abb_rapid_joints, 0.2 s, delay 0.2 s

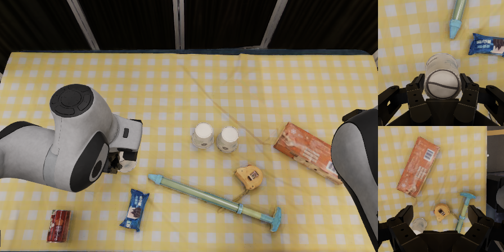R joints -4 -38 -8 -152 -5 114 38, 333 -329 295, -1 0 -100, -100 3 1, 85. L joints -10 -22 0 -165 0 143 37, 338 194 145, 0 0 -100, -100 2 0, 56. Camera 150 -12 872, 37 3 -93, 8 -100 0
T_ROB_R: MoveAbsJ [-4.3,-38.1,-7.8,-152.3,-5.2,114.1,37.9], vmax, fine, tool0;
T_ROB_R: g_MoveTo 84.9;
T_ROB_L: MoveAbsJ [-9.5,-22.1,0.4,-165.2,0.3,143.0,36.8], vmax, fine, tool0;
T_ROB_L: g_MoveTo 55.6;

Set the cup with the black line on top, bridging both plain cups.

T_ROB_L: MoveAbsJ [-13.2,-17.1,-4.4,-158.3,-2.0,141.0,30.4], vmax, fine, tool0;
T_ROB_L: g_MoveTo 55.8;
